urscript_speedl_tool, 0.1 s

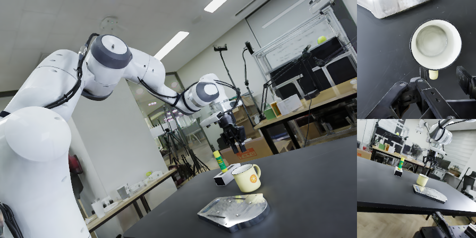R 198 179 878, -7 100 -6, -42 2 91, 43. Camera 335, 3 -6 100, 90 44 0

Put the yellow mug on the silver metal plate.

speedl(in_tool([-0.051, -0.012, 0.047, -0.02, 0.03, 0.04]), a=5)
rq_move(128)
